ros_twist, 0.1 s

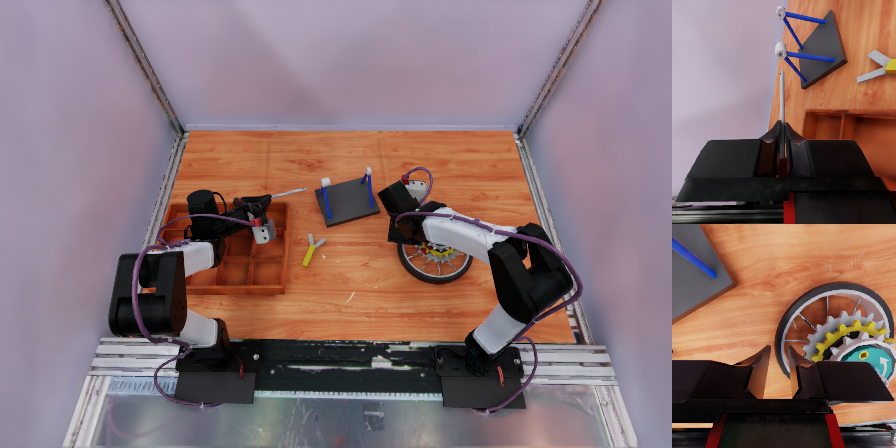R 311 -146 49, 54 -8 -84, -13 -99 1, 29. L 368 210 134, 60 -77 -21, -49 -16 -86, 8. Camera -181 8 936, 51 3 -86, 2 -100 -2

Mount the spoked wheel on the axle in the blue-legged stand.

right_twist: {linear: {x: 0.000, y: 0.000, z: 0.000}, angular: {x: 0.00, y: 0.00, z: 0.00}}
right_gripper: {position: 0.031}
left_twist: {linear: {x: 0.000, y: 0.000, z: 0.000}, angular: {x: 0.00, y: 0.00, z: 0.00}}
left_gripper: {position: 0.000}
